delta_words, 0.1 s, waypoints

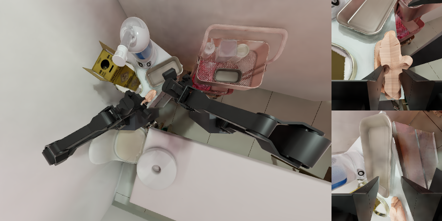R -36 536 137, -39 74 54, 33 67 -67, 39. L -183 557 41, 46 78 42, 72 -6 -69, 24. Camera 709, -11 99 -4, 99 11 0

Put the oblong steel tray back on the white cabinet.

R right 2 up 1 near 2 tipaway 0 close 1 L left 1 up 1 away 1 tipaway 0 open 3
